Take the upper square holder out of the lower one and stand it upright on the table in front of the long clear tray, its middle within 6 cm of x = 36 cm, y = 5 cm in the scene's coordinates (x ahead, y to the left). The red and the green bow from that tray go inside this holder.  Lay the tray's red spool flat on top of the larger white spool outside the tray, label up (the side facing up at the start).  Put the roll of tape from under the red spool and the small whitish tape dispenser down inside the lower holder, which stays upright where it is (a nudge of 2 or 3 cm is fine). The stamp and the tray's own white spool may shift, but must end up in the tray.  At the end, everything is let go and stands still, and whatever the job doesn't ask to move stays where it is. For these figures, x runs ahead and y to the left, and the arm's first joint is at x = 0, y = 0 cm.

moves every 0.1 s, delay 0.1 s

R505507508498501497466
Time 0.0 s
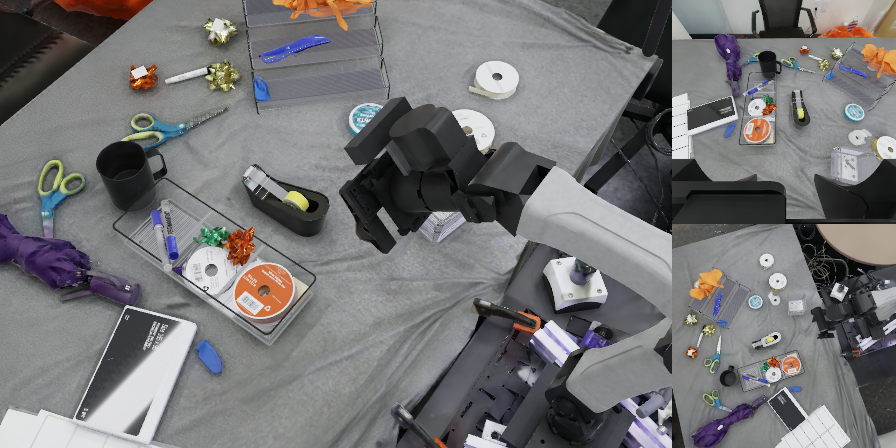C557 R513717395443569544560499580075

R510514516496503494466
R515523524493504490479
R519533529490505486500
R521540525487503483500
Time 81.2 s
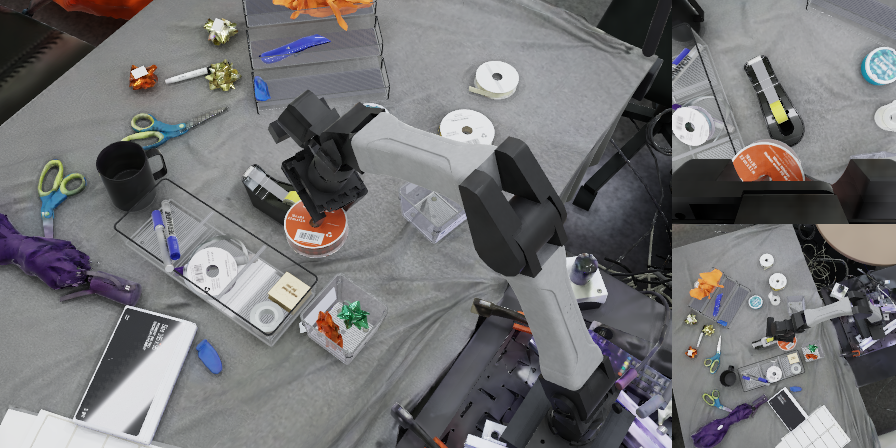C557 R497760422479593530583500556042

R530470536505509505500
R524470531505508505500
R525470533505508505500
R524470534505508504500
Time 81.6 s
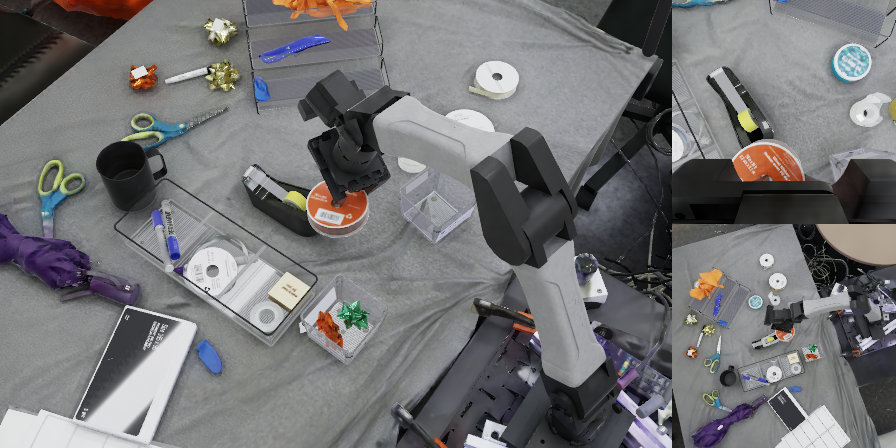C557 R507760431483593533589501546042

R526470539506509504500
R521473531505506504500
R526481530503507502500
R529486530501508501500
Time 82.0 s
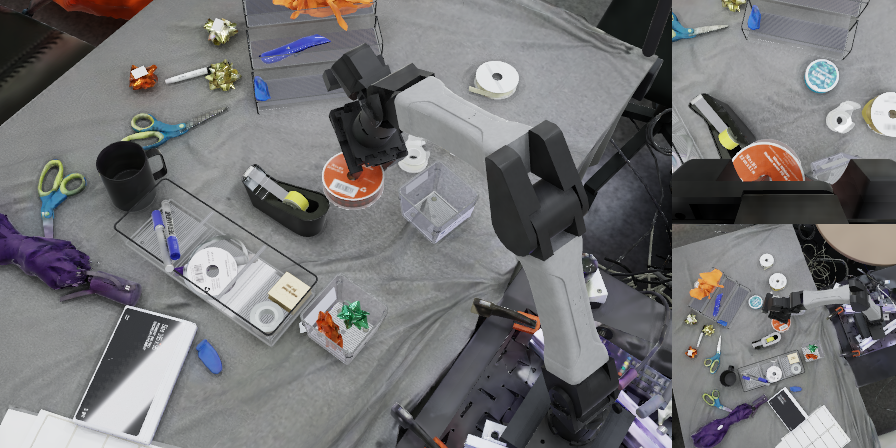C557 R514756441483591538593502538042

R531487535501509501500
R526487528501507501500
R529488527500507500500
R530488526500508500500
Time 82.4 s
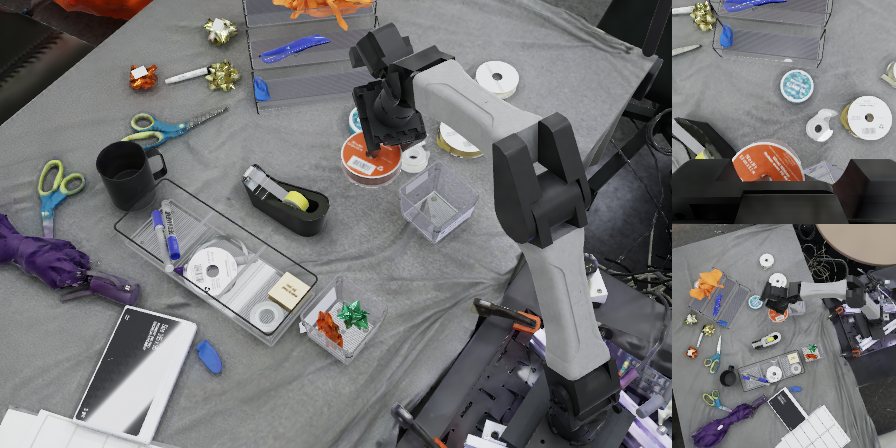C557 R522756451486590540596502528042

R533489531500509500500
R529489523500507500500
R533491523500508500500
R535492522499508500500
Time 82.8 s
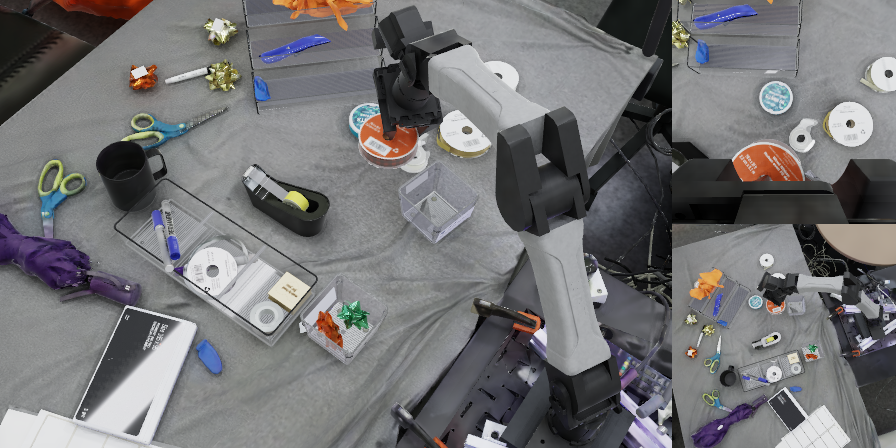C557 R528756459489590542598502521042

R537493526500509501500
R532493521500507501500
R535495518500507501500
R535496518500507501500
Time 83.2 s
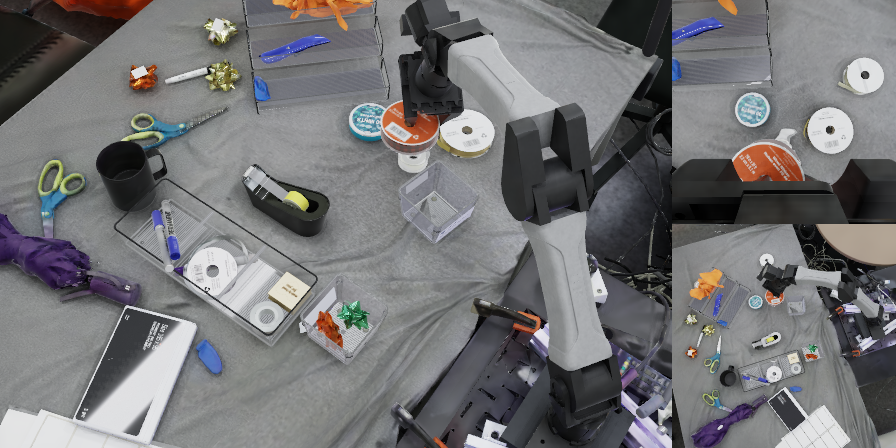C557 R539758467493590542599502511042

R538497521500508501500
R531495518500506501500
R535497516500506500500
R536498515501506500500
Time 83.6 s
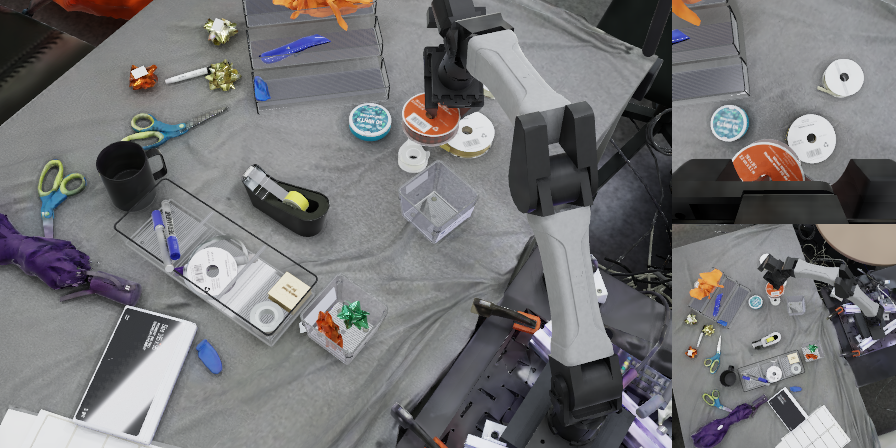C557 R548761474496591542600502503042

R539500517501506501500
R543503520502507501500
R544504522504507501500
R536501519504505501500
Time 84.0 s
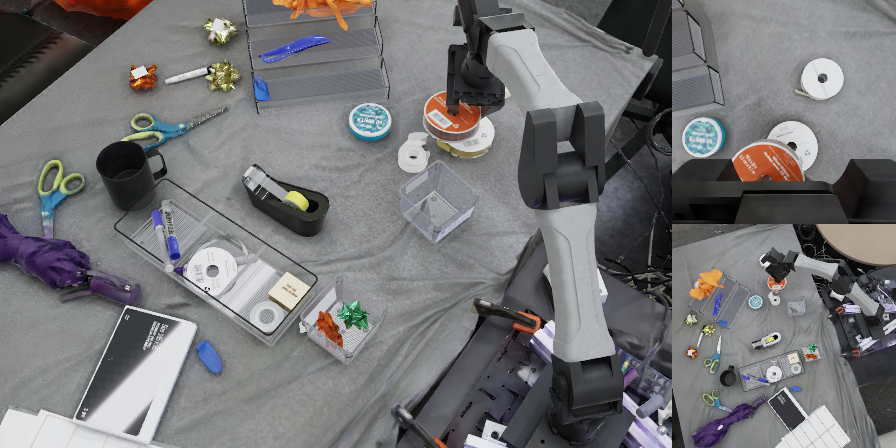C557 R559765478500591541600503495042

R523503517504502501500
R512505516504500501500
R508506514504499500500
R505501513504498500500
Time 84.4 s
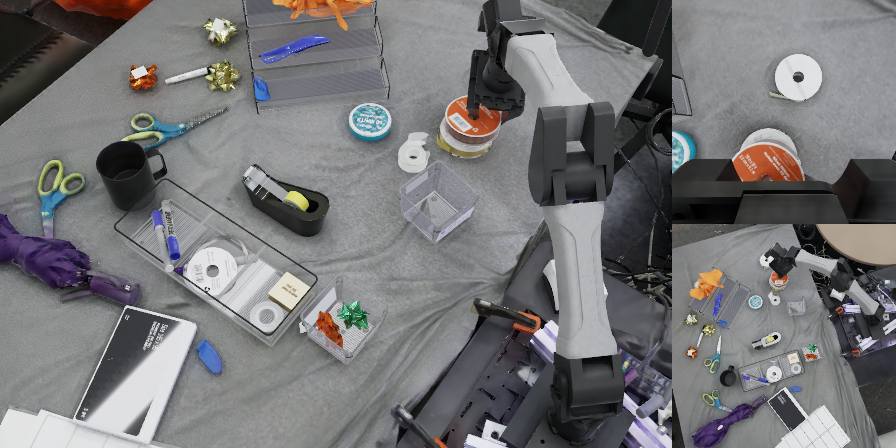C557 R567770480502592539599502489042

R504498513505498500500
R504496512505498501500
R504496512505498501500
R504499510504498500500
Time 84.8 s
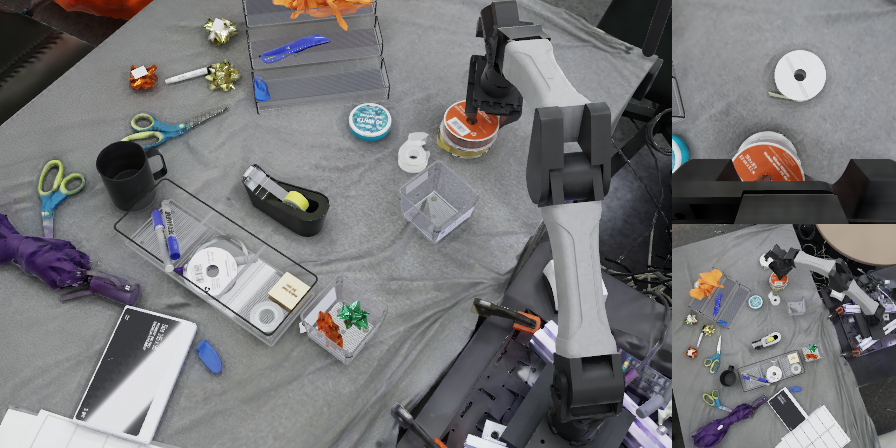C557 R567774481502592539599502489042

R504501507503498500500
R505504506503498500500
R505504505
R505502504
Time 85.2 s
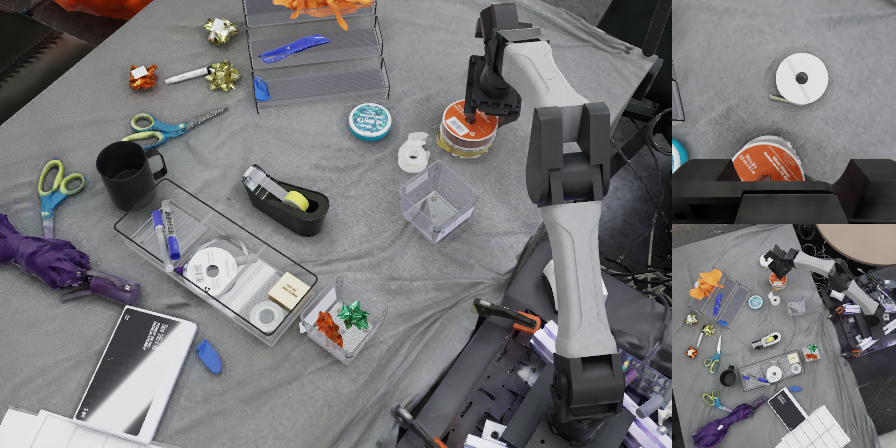C557 R567776482502591541599503489042

R504497505503498500500
R505497505
R505497504
R506497504
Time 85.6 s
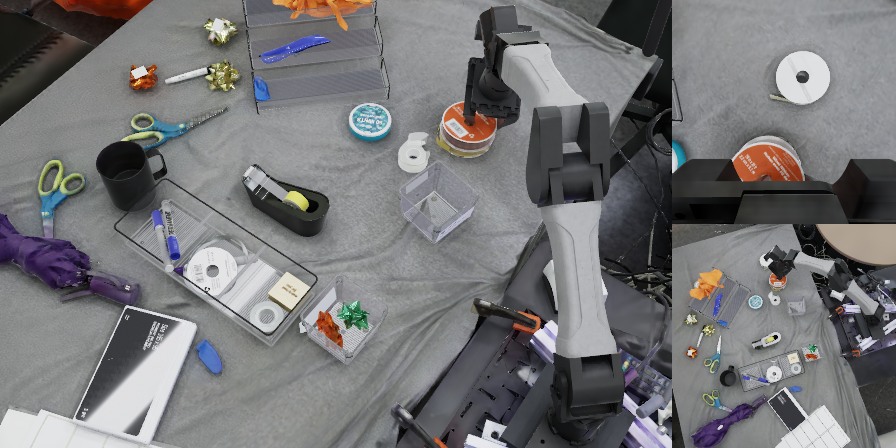C557 R567777482501591541599504489042

R506497503
R504497503
R503497502
R503497502
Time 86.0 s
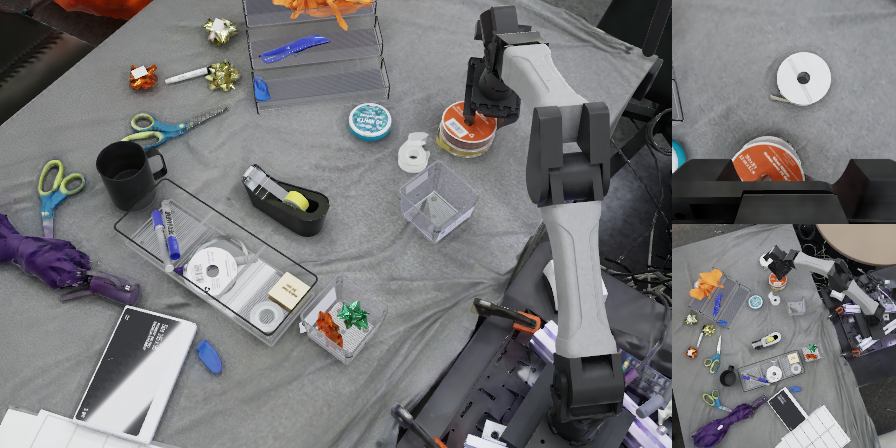C557 R567777482501591541599504490042

R504492502505499499500
R505488502509500499500
R505485501515500498500
R506482500519500497500
R506482500521501496500
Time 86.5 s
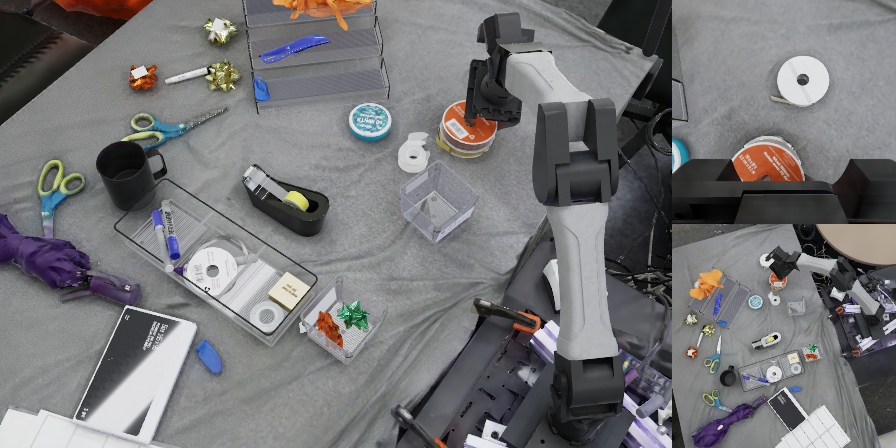C557 R567777482499588547599506490042

R506482501520501495500
R506483502518501494500
R505483503517501494500
R505484504515501494500
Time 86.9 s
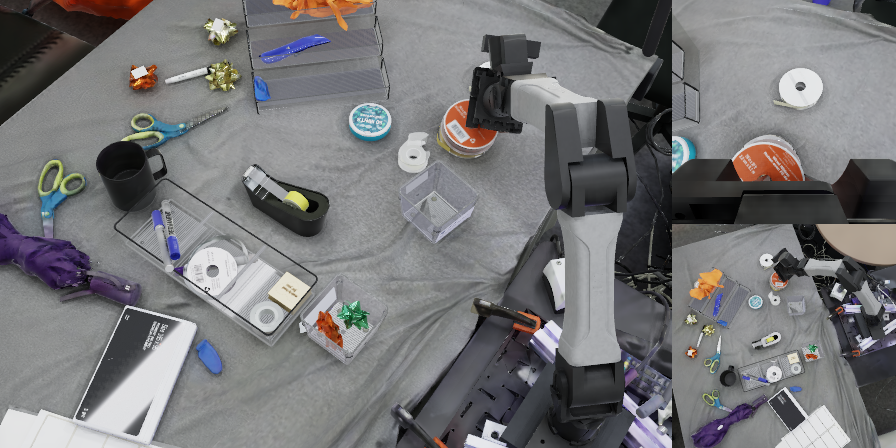C557 R567775480499577564599508491042

R506485504513501494500
R506485503511501494500
R506485503509501494500
R506486503506501494500
